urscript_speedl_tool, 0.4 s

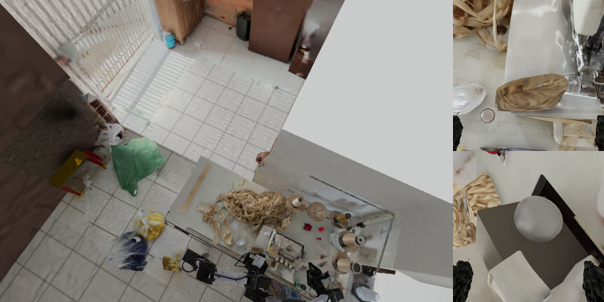R 515 1644 -156, -18 59 79, 3 80 -60, 80. L 185 1605 -88, 26 72 64, 91 3 -41, 93. Camera 1762, 0 94 35, 100 0 0

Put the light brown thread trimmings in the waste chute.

speedl(in_tool([0.002, 0.013, 0.042, 0.08, -0.14, 0.34]), a=5) # right
rq_move(35) # right
speedl(in_tool([-0.004, -0.002, 0.005, 0.02, 0.00, 0.01]), a=5) # left
rq_move(1) # left
